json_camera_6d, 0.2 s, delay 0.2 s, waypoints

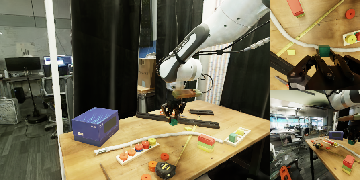R 195 155 795, 1 97 22, -94 9 -33, 32. Camera 448, -3 -97 -24
{"arm": {"position": [0.195, 0.155, 0.795], "rotation": [0.341, 0.206, -0.917, -0.940, 0.088, -0.330], "gripper": 0.032}}

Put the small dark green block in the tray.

{"arm": {"position": [0.292, 0.152, 0.781], "rotation": [0.001, 0.232, -0.973, -1.000, 0.021, 0.003], "gripper": 0.000}}
